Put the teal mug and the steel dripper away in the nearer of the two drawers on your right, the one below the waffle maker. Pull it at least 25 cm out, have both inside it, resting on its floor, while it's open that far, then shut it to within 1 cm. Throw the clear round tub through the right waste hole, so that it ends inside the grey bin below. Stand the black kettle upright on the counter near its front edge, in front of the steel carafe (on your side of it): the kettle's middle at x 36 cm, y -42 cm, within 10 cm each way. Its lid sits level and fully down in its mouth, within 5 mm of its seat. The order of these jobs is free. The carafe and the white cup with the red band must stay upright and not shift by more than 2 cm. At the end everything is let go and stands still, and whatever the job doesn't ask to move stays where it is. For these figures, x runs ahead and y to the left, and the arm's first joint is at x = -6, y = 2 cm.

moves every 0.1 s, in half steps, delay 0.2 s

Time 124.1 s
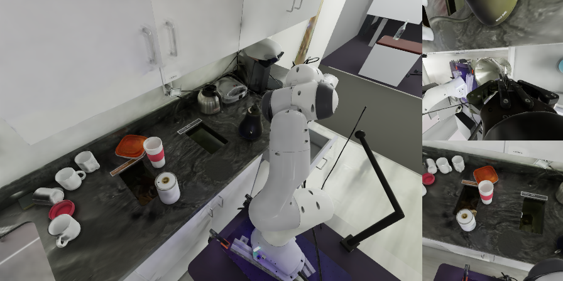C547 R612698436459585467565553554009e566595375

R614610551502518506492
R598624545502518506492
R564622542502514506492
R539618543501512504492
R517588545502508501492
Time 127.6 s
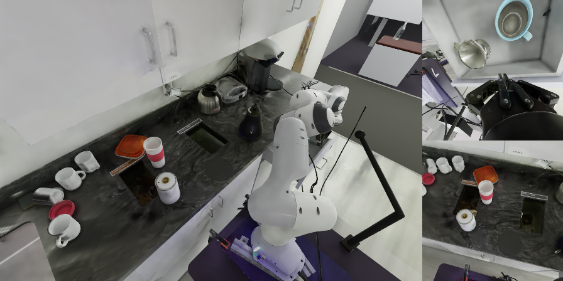C547 R663722445497594467585520549009e583626388

R599490395480458460500
R572506411485468475500
R547514432488476487500
R520522459492484494500
R502526479493488498500
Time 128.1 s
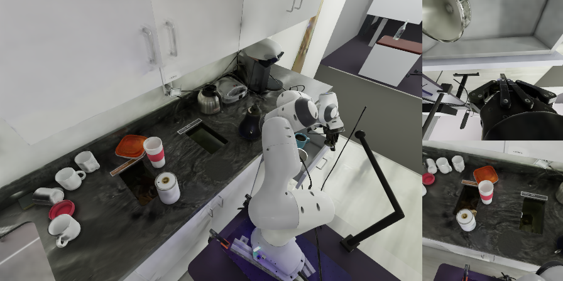C547 R680724434533586462576499565000e570624391

R483516499496490501500
R473504514496492501500
R465488529501492504500
R457478539505494505500
R442476558515496515500
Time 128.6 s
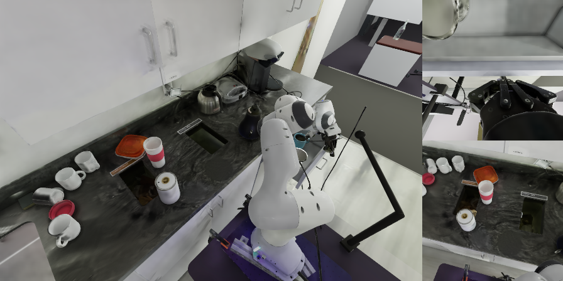C547 R680732432536585461574500568000e569627392

R420480577526498526500
R399482597538498537500
R384482612544498544500
R381482615547496549500
R381480615547494549500
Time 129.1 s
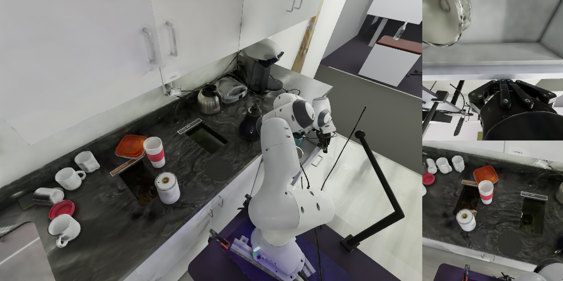C547 R672733441530590469574499567000e569625391

R386482611549492548500
R389484607549490548500
R394494603551490548500
R396502600551492546500
R399512597550492544500
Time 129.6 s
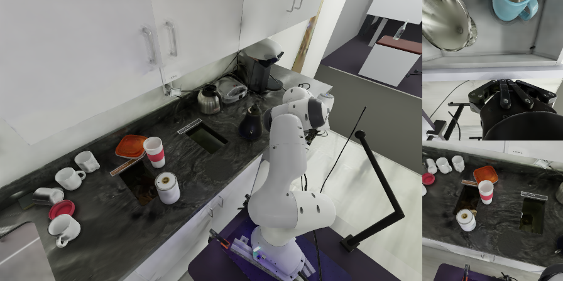C547 R653735460503600496575500566000e575618388

R399518597550492544500
R409512588546492537500
R419508579540492532500
R436504566532492524500
R449502554526490518500
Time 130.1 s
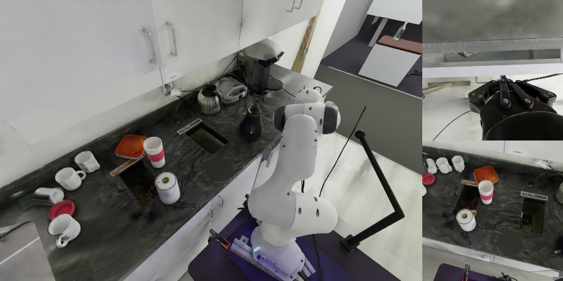C547 R637741476476594524575502566000e584619385

R455502548523490514500
R459502545522492512500
R468496534517492508500
R476492524514492504500
R484488515508492500500
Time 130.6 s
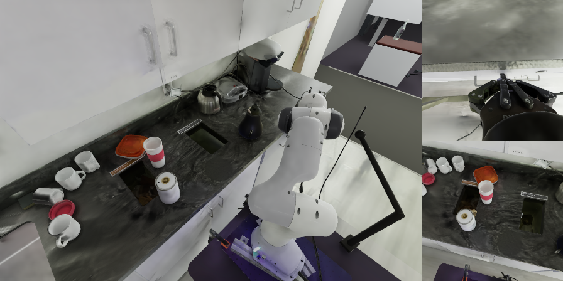C547 R630744484465586537575503566000e589622385

R487486512508492498500
R486486510506492498500
R486486510506492498500
R488486510506494498500
R488488508504496499500
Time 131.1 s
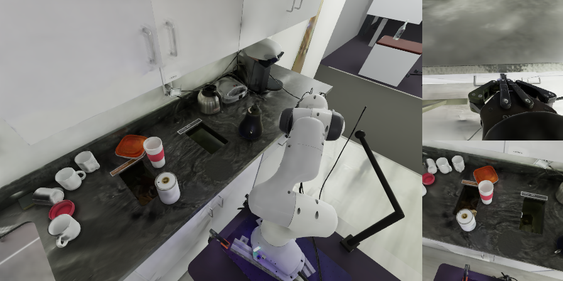C547 R629744485463584539574502567000e590623385

R491488505
R491488505
R491488505
R502472493497500497514
R513456480491500492506
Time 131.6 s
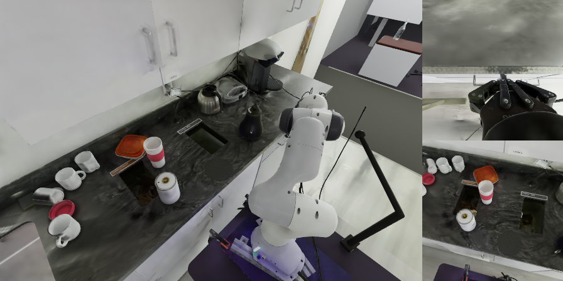C547 R629744486463584539573500569000e590623385

R532440460485500485522
R546432437478500481513
R550444421474502482532
R546458412473504485522
R530476423477504492514
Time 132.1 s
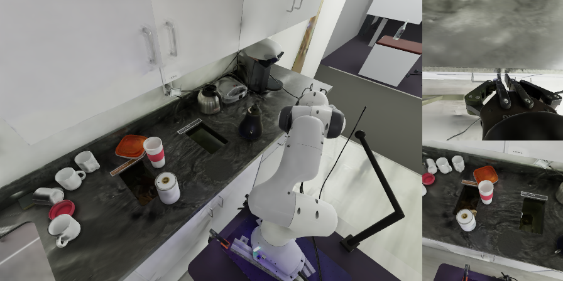C547 R633737486468587537571496570022e588620384

R514490434482504497505
R504496447485504498500
R501500452485502500500
R502498456487502499500
R504496457487504499500
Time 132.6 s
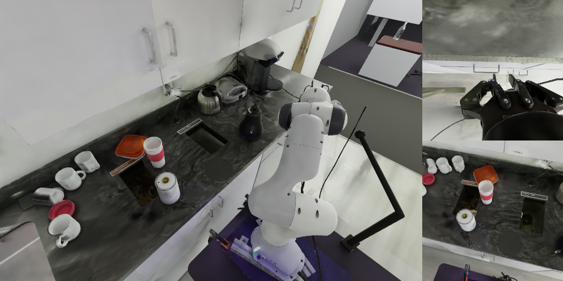C547 R638733481472590533571496570041e587615383

R502494464490504501500
R499492475492502500500
R497494488
R497498497
hold
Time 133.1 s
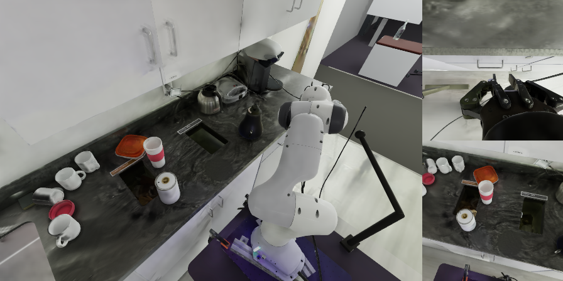C547 R638733475473592528572500569041e586613382

R501504502
R503504503
R503502503
R504502505
R504502505
R504502505
R504502505
R504502505
R504502505
R504502505
R503502503
R503504503
R503504503
R502504501
R502504501
hold
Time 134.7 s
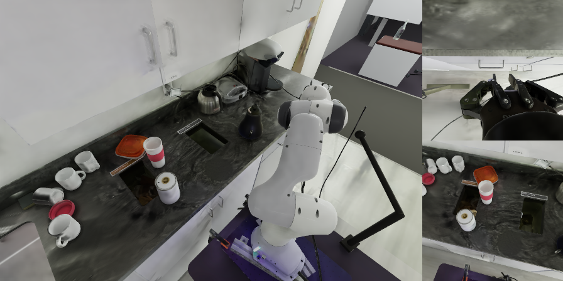C547 R638733475473592528572500569041e585612382

hold
hold
hold
hold
hold
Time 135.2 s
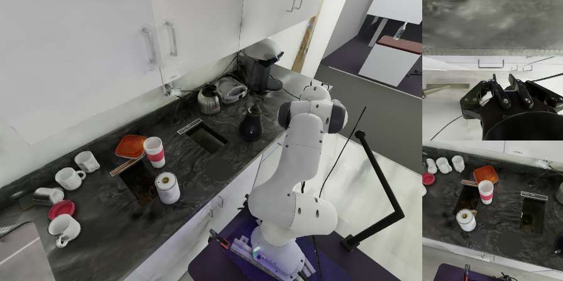C547 R638733475473592528572500569041e585613382

hold
hold
hold
hold
hold
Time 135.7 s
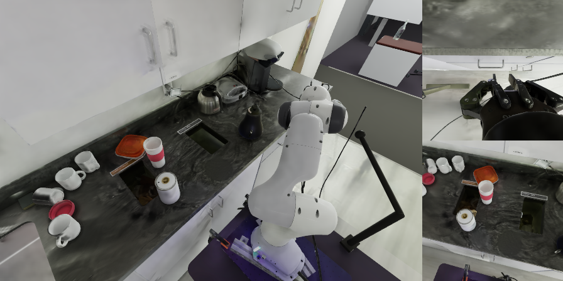C547 R638733475473592528572500569041e585613382

hold
hold
hold
hold
hold
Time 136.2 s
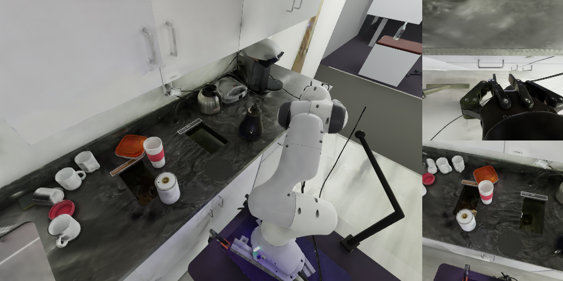C547 R638733475473592528572500569041e585613382

done
